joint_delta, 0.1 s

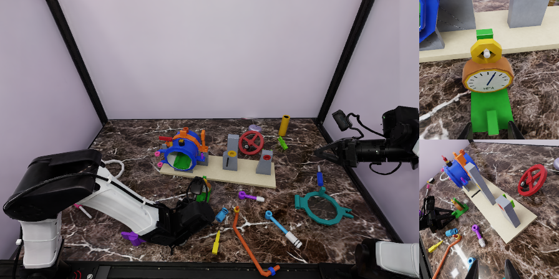R joints -13 65 54 -54 -59 -36, 262 -327 217, 46 76 -47, 67 -64 -38, 24. L joints -76 116 51 16 -49 -40, 224 29 17, 83 -23 -50, -27 -96 0, 35. Camera -173 -25 634, 76 3 -65, 2 -100 -2

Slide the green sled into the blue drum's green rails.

R500500500500500500501 L500500500500500500495
